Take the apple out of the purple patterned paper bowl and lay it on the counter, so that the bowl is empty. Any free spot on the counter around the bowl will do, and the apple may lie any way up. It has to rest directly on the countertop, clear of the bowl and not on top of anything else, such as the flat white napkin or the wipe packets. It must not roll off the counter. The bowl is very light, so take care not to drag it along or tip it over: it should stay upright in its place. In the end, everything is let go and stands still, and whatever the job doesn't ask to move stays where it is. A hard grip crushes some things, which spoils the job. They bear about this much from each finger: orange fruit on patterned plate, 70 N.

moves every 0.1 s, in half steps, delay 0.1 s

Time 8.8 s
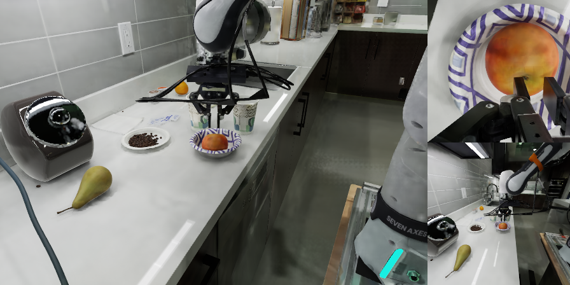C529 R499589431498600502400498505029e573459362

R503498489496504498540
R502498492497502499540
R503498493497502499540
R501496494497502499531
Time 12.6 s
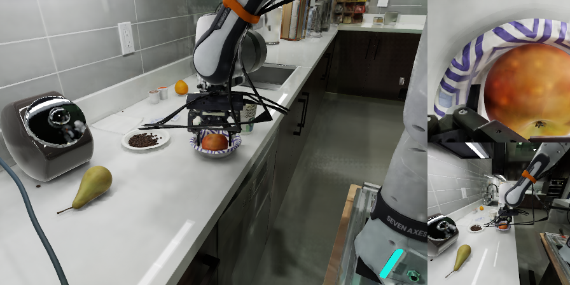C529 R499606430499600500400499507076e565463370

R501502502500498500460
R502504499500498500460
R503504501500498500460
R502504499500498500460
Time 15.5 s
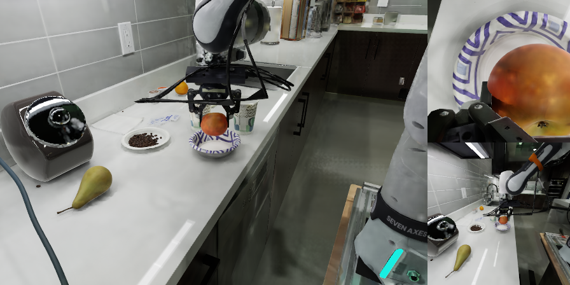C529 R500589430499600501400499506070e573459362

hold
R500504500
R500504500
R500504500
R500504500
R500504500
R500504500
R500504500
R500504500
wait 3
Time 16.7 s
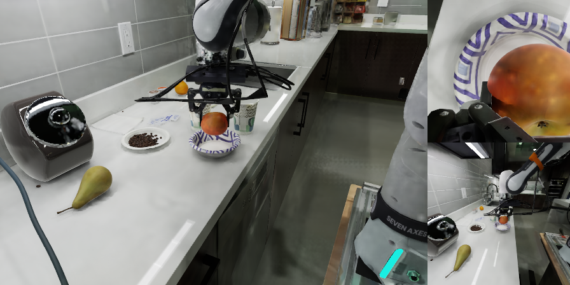C529 R500589430499600500400499506069e574459362

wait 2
R483498480
R467498459
R450498439
R441498424
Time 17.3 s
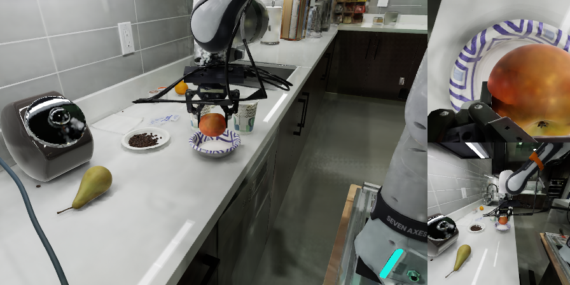C529 R496589426499600500400499504069e573459361

R440498419
R443504420502506499490
R444510422502506499490
R447516427502506499490
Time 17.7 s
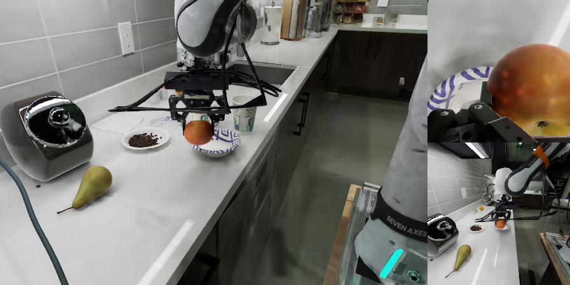C529 R487589414499600500400499504069e571459360

R450536435502506499490
R454554444503506501490
R462552462503506501490
R474560476
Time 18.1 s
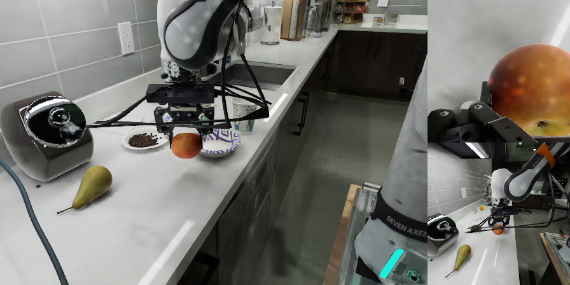C529 R481595404499600499400499505069e567460360

R483564487
R488556496
R493548500
R494532501
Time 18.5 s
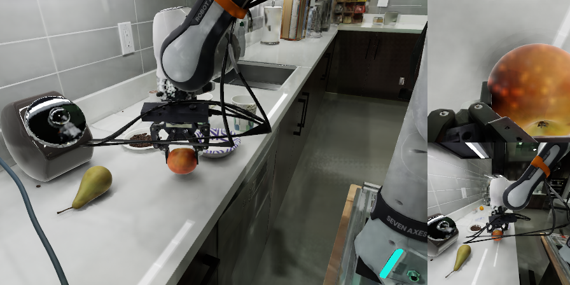C529 R479603402499600498400500506069e562463363

R494520501506502501490
R495508503507502500490
R495502503507502500490
R495502503507502500490
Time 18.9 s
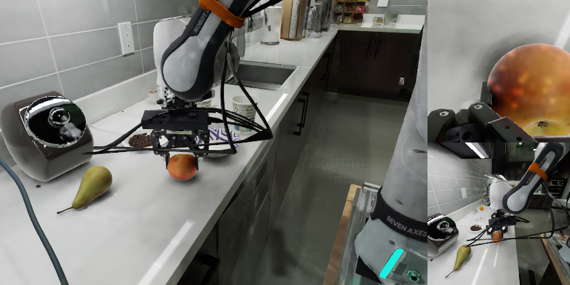C529 R479606402500600498400500506069e560464364

R497502502
R497502502
hold
R499500498502500499519
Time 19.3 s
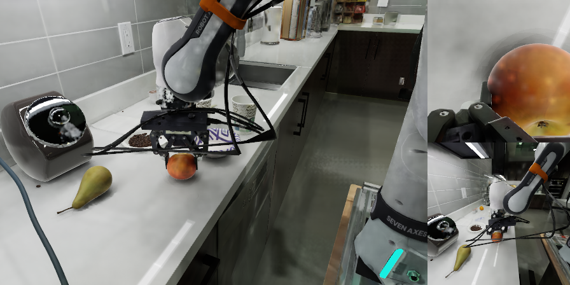C529 R478606402499600500400499507069e560464364

R501500497500500500519
R502500499500500500519
R503500501500500500513
R504486502
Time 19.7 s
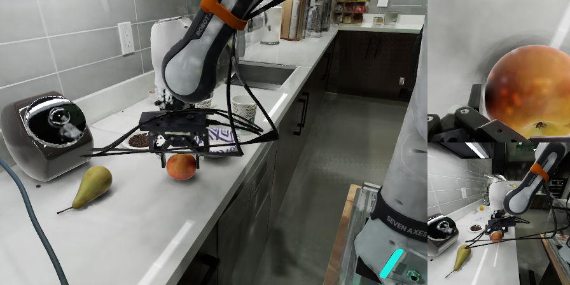C529 R478605402499600501400499507088e560464364

R504474502
R504442502
R506414501
R506382499
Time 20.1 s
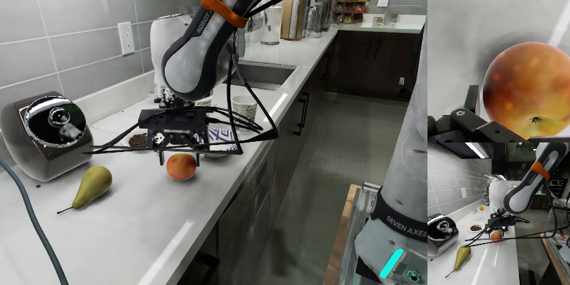C529 R477602402499600502400499507088e562462362

R508362497
R508392495
R508430490
R509468488493500500500
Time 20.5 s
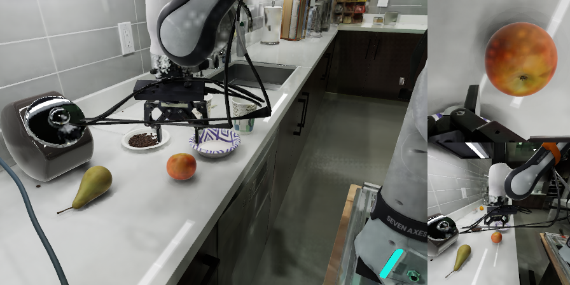C529 R478586404499600504400498507088e569459357

R506490487492500498500
R504498491492498498500
R501498497494498499500
R498496501
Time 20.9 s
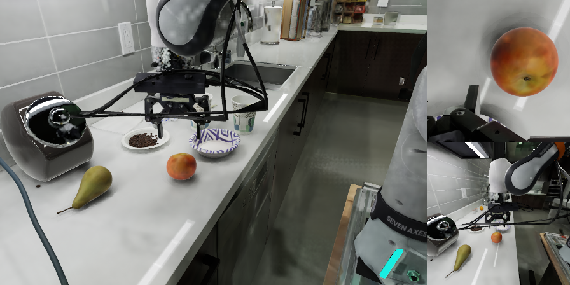C529 R479585402500600501400500508088e571459356

R497496502
R497496502
R496498500
hold
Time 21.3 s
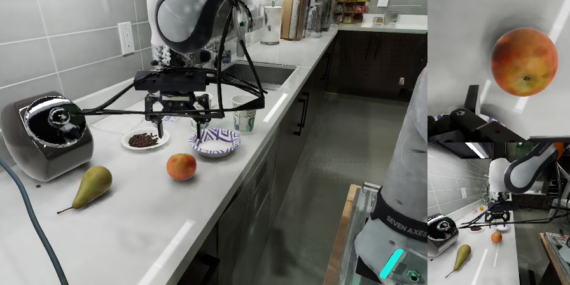C529 R479584402500600500400500507088e571459356

hold
hold
hold
hold
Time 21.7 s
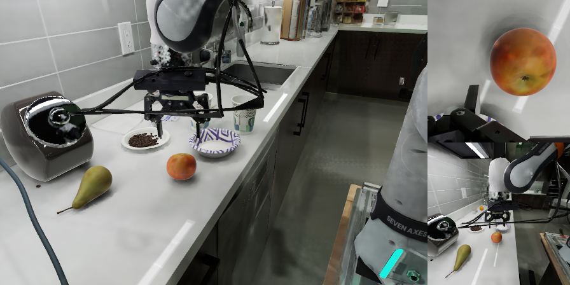C529 R478584402500600500400500507088e571459356

hold
hold
hold
hold
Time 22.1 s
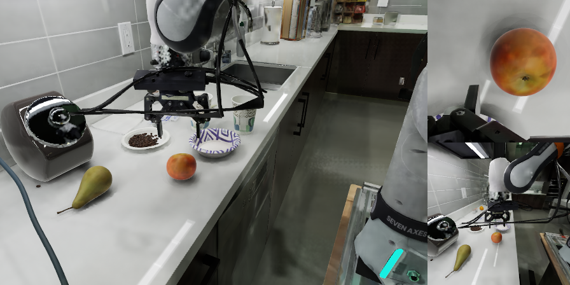C529 R478584402500600500400500507088e571459356

hold
hold
hold
hold
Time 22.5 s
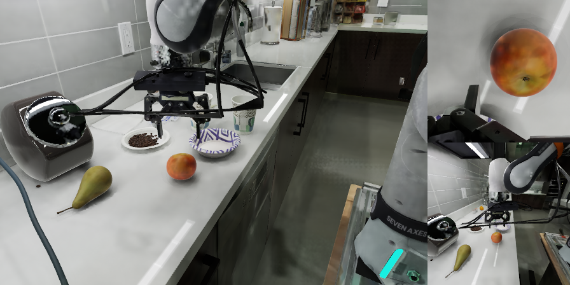C529 R478584402500600500400500507088e571459356

done
